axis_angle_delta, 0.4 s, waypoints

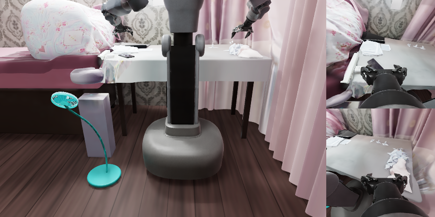R 148 -380 135, 60 25 -76, 33 -94 -5, 103. L 167 412 151, 76 -11 -64, -3 -99 14, 103. Camera -1553 -3 353, 91 8 -40, 8 -100 -3

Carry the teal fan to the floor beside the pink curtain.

right position: -15.0 -0.9 -4.0; rotation: -0.11 0.98 0.15 17.5; gripper: 7.0
left position: -13.8 3.4 -4.3; rotation: -0.26 0.63 0.73 25.5; gripper: 6.9
